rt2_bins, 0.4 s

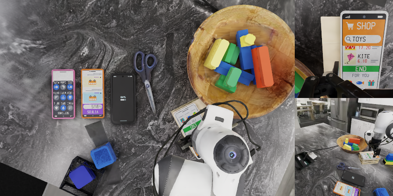R 427 27 95, -1 1 -100, -67 74 1, 88. Camera 499 204 972, -1 -1 -100, 25 -97 0

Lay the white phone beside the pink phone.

0 128 128 128 128 128 128 1
